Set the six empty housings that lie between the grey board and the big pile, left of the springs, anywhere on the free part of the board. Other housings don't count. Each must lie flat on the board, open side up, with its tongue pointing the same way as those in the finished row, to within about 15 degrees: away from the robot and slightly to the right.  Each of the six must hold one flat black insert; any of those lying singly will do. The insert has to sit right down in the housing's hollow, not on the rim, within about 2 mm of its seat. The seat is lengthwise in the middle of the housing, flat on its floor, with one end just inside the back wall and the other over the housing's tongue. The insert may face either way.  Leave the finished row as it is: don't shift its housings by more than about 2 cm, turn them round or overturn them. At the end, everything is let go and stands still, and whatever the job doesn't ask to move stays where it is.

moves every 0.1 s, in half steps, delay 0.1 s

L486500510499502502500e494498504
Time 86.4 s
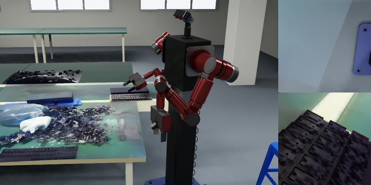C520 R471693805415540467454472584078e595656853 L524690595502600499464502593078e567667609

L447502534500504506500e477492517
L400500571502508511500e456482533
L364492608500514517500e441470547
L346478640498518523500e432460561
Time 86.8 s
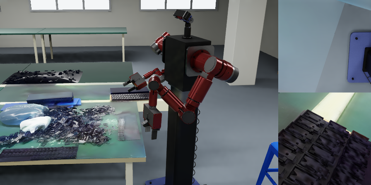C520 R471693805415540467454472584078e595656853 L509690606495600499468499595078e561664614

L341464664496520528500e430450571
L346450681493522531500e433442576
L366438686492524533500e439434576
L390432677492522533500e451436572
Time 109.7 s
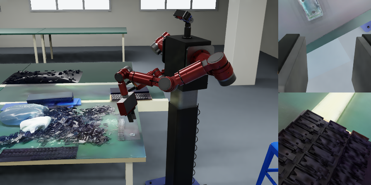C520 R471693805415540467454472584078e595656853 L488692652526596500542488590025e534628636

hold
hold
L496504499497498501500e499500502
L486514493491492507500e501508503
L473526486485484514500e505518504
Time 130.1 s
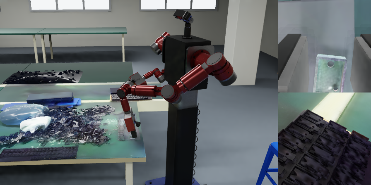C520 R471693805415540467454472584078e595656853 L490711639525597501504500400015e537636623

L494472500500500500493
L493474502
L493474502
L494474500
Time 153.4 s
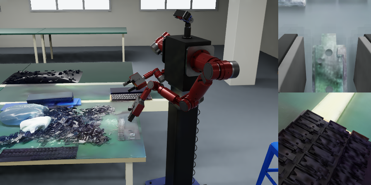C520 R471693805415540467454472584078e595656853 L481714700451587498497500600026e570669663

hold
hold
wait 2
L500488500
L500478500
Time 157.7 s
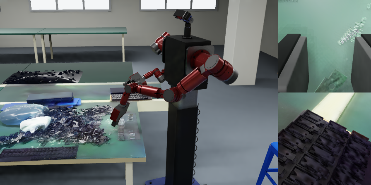C520 R471693805415540467454472584078e595656853 L457715683466593514539500592024e543648645

L493500491500492500500
L490500492500492500500
L492500493500492500500
L494498492500490500500
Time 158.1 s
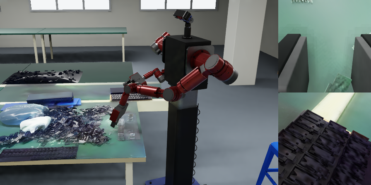C520 R471693805415540467454472584078e595656853 L455715681465593513534500594024e542646645

L494498492500490500500e493490491
L495500490500492500500e493490491
L495500485498492499500
L498500489500490500500
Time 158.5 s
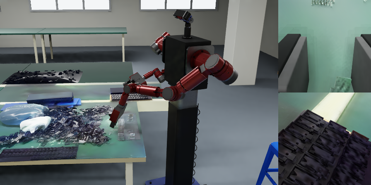C520 R471693805415540467454472584078e595656853 L454715679465593510527500596024e541645644

L497498490500490500500
L498502493
hold
L501496503
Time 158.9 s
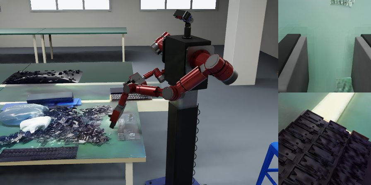C520 R471693805415540467454472584078e595656853 L454715677465593508522500597024e541645644

L502494505
L501488504
L499482502
L506482500500500500490
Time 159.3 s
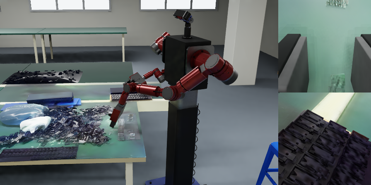C520 R471693805415540467454472584078e595656853 L454713678465593508522500597024e541645644

L515484499500500500490
L520488499
L520490499
L520488499
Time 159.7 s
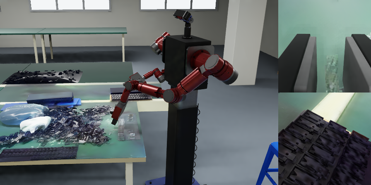C520 R471693805415540467454472584078e595656853 L457709678465593508522500597014e543648642

L520488499
L511494500
hold
hold
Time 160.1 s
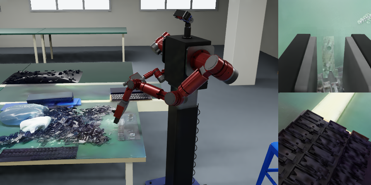C520 R471693805415540467454472584078e595656853 L460708678465593508523500597014e544651640

hold
L496510501500496500500
L493518502500492500500
L497512501
L497512501500496500500
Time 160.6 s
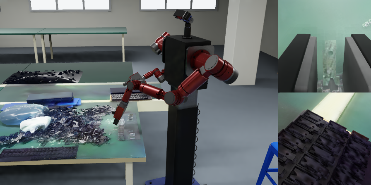C520 R471693805415540467454472584078e595656853 L459710678464593507519500598014e544651641

L496516501500494500500
L497512501
L497510501
L496512501
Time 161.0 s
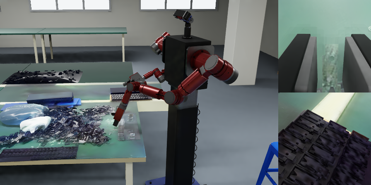C520 R471693805415540467454472584078e595656853 L459713678464593506516500599014e544650642

L496512501
L497508501
L497506501
L497502501500500500495
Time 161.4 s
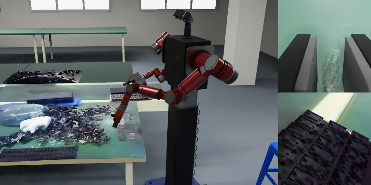C520 R471693805415540467454472584078e595656853 L458715678464593506516500599014e544650643

L500500500500500500495
L500500500500500500495
L500500500500500500495
L500500500500500500495
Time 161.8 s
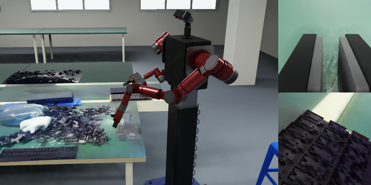C520 R471693805415540467454472584078e595656853 L458715678464593506516500599008e544650643

L500500500500500500495
L500500500500500500495
L500488500500500500508
L500478500
L503474499
L506474496
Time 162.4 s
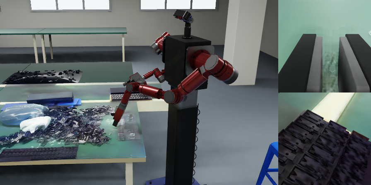C520 R471693805415540467454472584078e595656853 L458712678464593506516500599009e544650643

L503486497
hold
hold
hold
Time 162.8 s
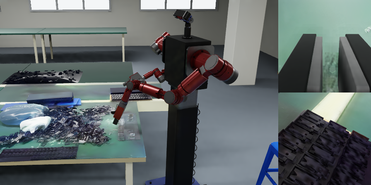C520 R471693805415540467454472584078e595656853 L459709678464593506516500599009e544650642

L504500501e504508499
L513498505501504503500e514520503
L525496507501506503500e526536505
L537498503501506503500e537546509
L545496493e548554513
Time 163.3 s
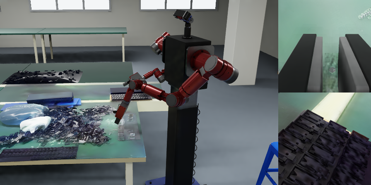C520 R471693805415540467454472584078e595656853 L462708678463593507519501598008e548656643

L554496479e556556516
L561496465502494501500e562556518
L567500450502490501500e566554517
L569506444501490496500e564546517
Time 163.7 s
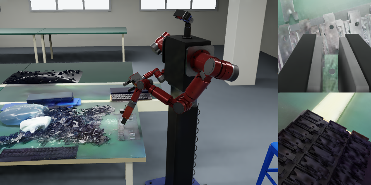C520 R471693805415540467454472584078e595656853 L474706671461592506518501598008e560667646

L564508446501488496500e554534515
L552506457501490496500e545526512
L535506474501494496500e527514508
L512504490e511506504
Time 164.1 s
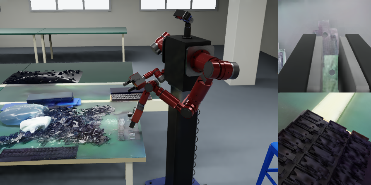C520 R471693805415540467454472584078e595656853 L486707661463593504510500599008e570674649

L503502499
hold
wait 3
L485510501500494500500e493496502
L456528503500486500500e478486507
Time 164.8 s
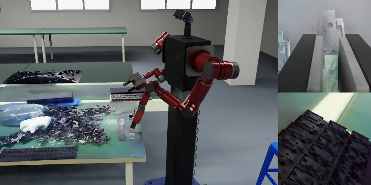C520 R471693805415540467454472584078e595656853 L486708660464593503509500600008e571674649

L454528505500486500500e476482508
L478512503500492500500e488490504
L496502501
hold
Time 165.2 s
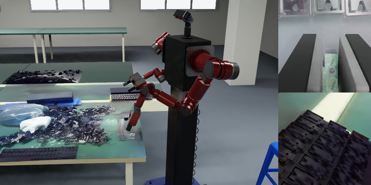C520 R471693805415540467454472584078e595656853 L480712661463593501501500600008e568672650

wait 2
L501500498
L503500499
hold
Le498502489
Le498502489
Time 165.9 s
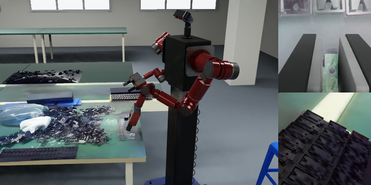C520 R471693805415540467454472584078e595656853 L480712661463593501501499600008e568672650

hold
hold
hold
hold
